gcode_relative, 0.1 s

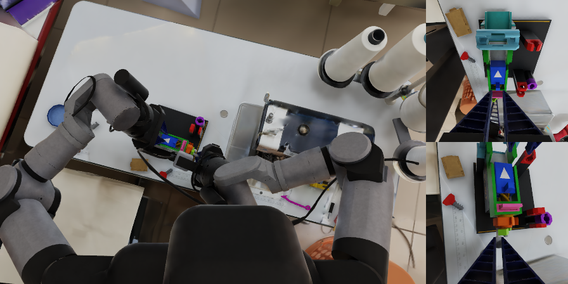R 301 45 82, 40 40 -82, 90 -36 26, 11. L 346 137 149, -7 -23 -97, 95 -32 1, 19. Camera 145 -1 1159, 18 0 -98, 0 -100 0

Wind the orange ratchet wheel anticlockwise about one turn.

T1 G91 G1 X0.0 Y0.0 Z0.0 A0.0 B0.0 C0.0 S0.0
T2 G91 G1 X0.0 Y0.0 Z0.0 A0.0 B0.0 C0.0 S19.8
